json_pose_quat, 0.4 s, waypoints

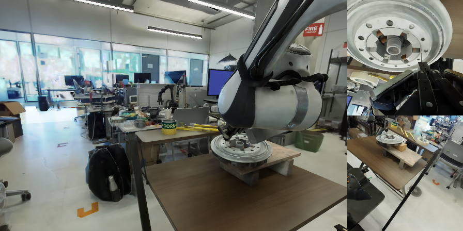R 685 123 166, 63 -16 -76, 2 98 -19, 3. Camera 243 530 358, 89 -40 -20, -40 -91 2
{"arm": {"position": [0.685, 0.123, 0.166], "rotation": [0.332, -0.022, 0.938, -0.094], "gripper": 0.003}}

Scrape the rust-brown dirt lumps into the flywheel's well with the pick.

{"arm": {"position": [0.687, 0.119, 0.166], "rotation": [0.335, -0.012, 0.937, -0.092], "gripper": 0.000}}
